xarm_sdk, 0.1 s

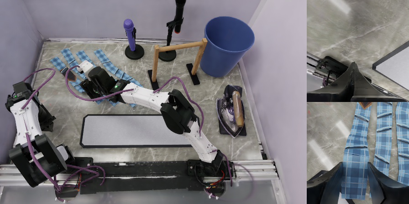R 324 238 112, 49 68 -55, 81 -58 0, 45. L 134 388 92, 11 11 -99, 69 -72 0, 0. Camera -217 -6 980, 49 -4 -87, 1 -100 6
right.set_servo_cartesian([324.2, 238.1, 112.0, 179.9, -56.8, 54.6])
right.set_gripper_position(435)
left.set_servo_cartesian([134.0, 388.3, 92.4, 180.0, -9.0, 44.0])
left.set_gripper_position(0)

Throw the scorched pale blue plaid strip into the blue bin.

right.set_servo_cartesian([328.6, 245.5, 157.3, 180.5, -63.7, 54.3])
right.set_gripper_position(270)
left.set_servo_cartesian([134.1, 388.4, 92.4, 180.0, -8.9, 44.0])
